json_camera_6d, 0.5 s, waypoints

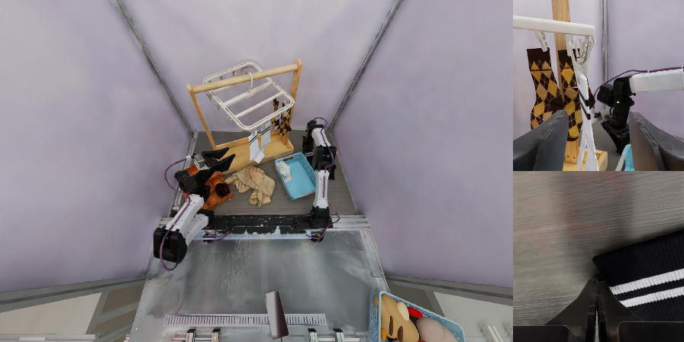R 357 -142 1151, -1 33 94, 98 18 -6, 0. L -124 -86 698, 65 -72 -23, 60 68 -41, 42. Camera 950, -3 -50 -86
{"right": {"position": [0.357, -0.142, 1.151], "rotation": [0.193, -0.926, 0.325, 0.981, 0.184, -0.059], "gripper": 0.000}, "left": {"position": [-0.124, -0.086, 0.698], "rotation": [-0.456, -0.131, -0.880, 0.604, 0.681, -0.414], "gripper": 0.042}}

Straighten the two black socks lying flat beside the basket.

{"right": {"position": [0.376, -0.154, 1.078], "rotation": [0.111, -0.975, 0.194, 0.994, 0.109, -0.023], "gripper": 0.029}, "left": {"position": [-0.124, -0.085, 0.698], "rotation": [-0.456, -0.130, -0.880, 0.604, 0.682, -0.414], "gripper": 0.042}}
